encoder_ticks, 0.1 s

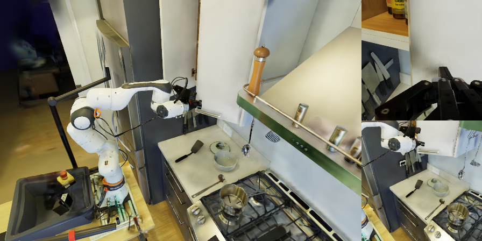R joints -14 -27 6 -130 87 149 87, 602 -14 596, 89 37 -27, 38 -93 0, 0. Camera -19 -980 1290, 36 72 -59, 89 -45 0
1886,1745,2118,566,3043,3744,3040,0

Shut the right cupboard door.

1903,1834,2150,648,3084,3785,3009,0
